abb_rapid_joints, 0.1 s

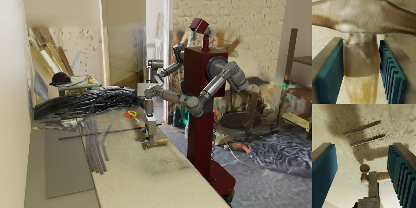R joints 161 -107 34 73 53 -95 6, 400 18 169, 17 39 -91, -92 38 -1, 39. L joints -142 -83 153 -71 -49 95 -44, 459 241 53, -3 1 -100, -15 -99 0, 25. Camera 952 1677 842, -32 -88 -34, -94 34 0
T_ROB_R: MoveAbsJ [160.7,-106.9,34.4,73.5,52.8,-95.2,6.5], vmax, fine, tool0;
T_ROB_R: g_MoveTo 39.5;
T_ROB_L: MoveAbsJ [-141.8,-82.6,153.3,-70.8,-48.9,95.4,-44.0], vmax, fine, tool0;
T_ROB_L: g_MoveTo 25.4;

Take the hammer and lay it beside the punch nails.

T_ROB_R: g_MoveTo 37.7;
T_ROB_L: MoveAbsJ [-141.6,-82.1,153.3,-71.1,-49.0,95.1,-43.1], vmax, fine, tool0;
T_ROB_L: g_MoveTo 0.0;
